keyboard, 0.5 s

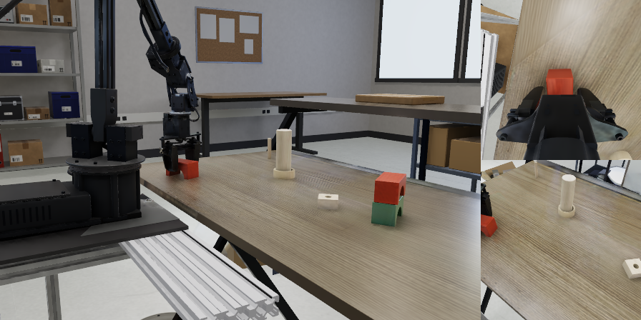R -112 160 816, 0 100 0, 64 0 77, 42. Camera 186, 0 19 98, 100 0 0

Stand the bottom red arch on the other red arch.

> d1 x24
